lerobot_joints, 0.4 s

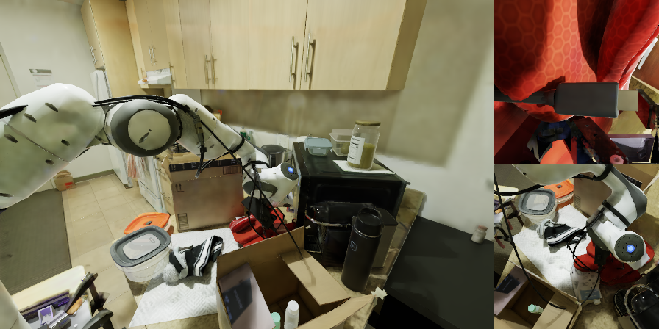R joints 2 56 -8 -80 52 129 -43, 736 50 69, 12 52 -85, -12 85 51, 57. Camera 187 -458 611, 65 67 -36, 72 -70 0
{"j1.pos": 1.7, "j2.pos": 56.3, "j3.pos": -7.7, "j4.pos": -79.6, "j5.pos": 52.5, "j6.pos": 128.6, "j7.pos": -42.8, "grip.pos": 66}

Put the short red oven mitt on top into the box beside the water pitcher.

{"j1.pos": 0.6, "j2.pos": 56.8, "j3.pos": -6.7, "j4.pos": -78.8, "j5.pos": 53.2, "j6.pos": 127.4, "j7.pos": -44.4, "grip.pos": 65}
